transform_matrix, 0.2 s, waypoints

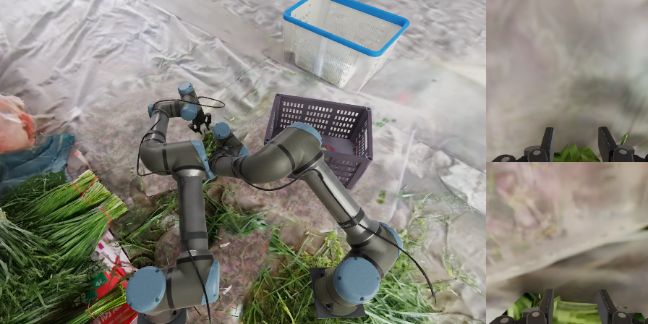R 727 101 40, 28 2 -96, -55 82 -15, 44. L 889 216 43, -2 -18 -98, 56 -82 14, 44. Camera -144 24 1237, 56 -1 -83, -4 -100 -1
right matrix: -0.786 -0.553 0.276 0.727 -0.572 0.820 0.016 0.101 -0.235 -0.145 -0.961 0.040; gripper: 0.044
left matrix: 0.831 0.556 -0.022 0.889 0.544 -0.820 -0.179 0.216 -0.117 0.137 -0.984 0.043; gripper: 0.044

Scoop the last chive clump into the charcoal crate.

right matrix: -0.786 -0.553 0.277 0.727 -0.571 0.820 0.017 0.101 -0.237 -0.145 -0.961 0.031
left matrix: 0.830 0.557 -0.026 0.887 0.544 -0.820 -0.178 0.216 -0.120 0.134 -0.984 0.028
